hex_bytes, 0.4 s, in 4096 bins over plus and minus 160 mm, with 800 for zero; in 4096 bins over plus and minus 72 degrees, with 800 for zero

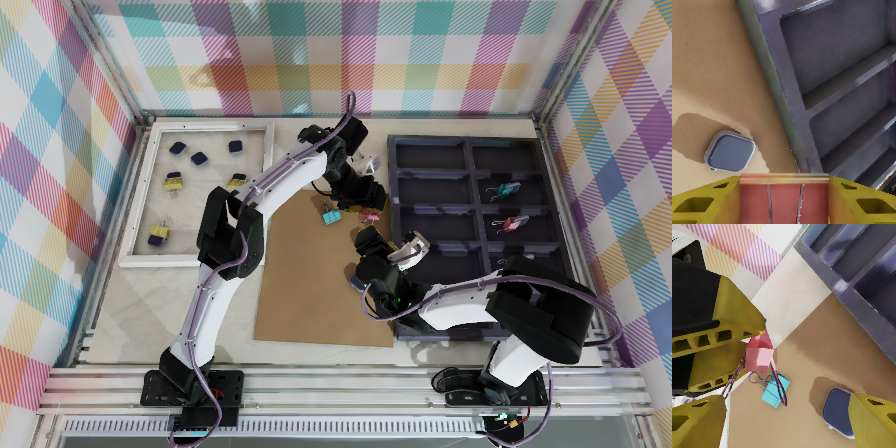R 90 844 461, -3 30 95, 64 74 -21, 61. L 72 840 534, 53 84 -10, 78 -54 -31, 42. Camera 960, -1 86 51, 100 1 0

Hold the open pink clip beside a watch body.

80780E8068048038065577FD7F980880D7FE805AEC
